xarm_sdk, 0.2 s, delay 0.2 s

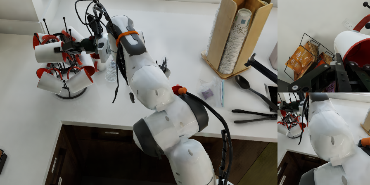R 795 -129 419, 72 69 -10, 31 -45 -84, 5. Camera 19 321 1245, 37 -47 -80, -78 -62 0
arm.set_servo_cartesian([794.9, -129.2, 419.0, -96.6, -32.6, -42.9])
arm.set_gripper_position(47)

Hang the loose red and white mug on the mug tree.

arm.set_servo_cartesian([793.6, -125.6, 363.6, -100.1, -43.5, -43.0])
arm.set_gripper_position(0)
